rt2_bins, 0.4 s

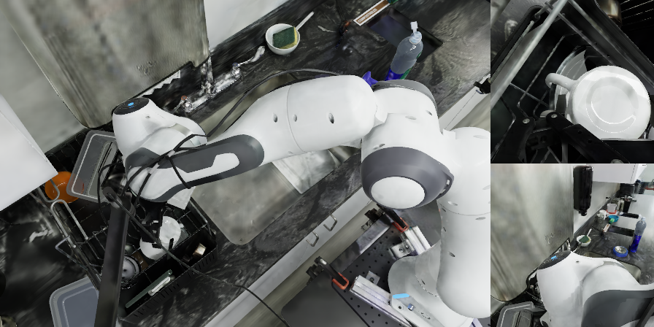R 484 427 288, -38 22 -90, -53 75 41, 75. Camera 146 469 1209, 34 -30 -89, -65 -76 1

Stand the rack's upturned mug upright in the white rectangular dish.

0 128 122 185 127 128 128 151
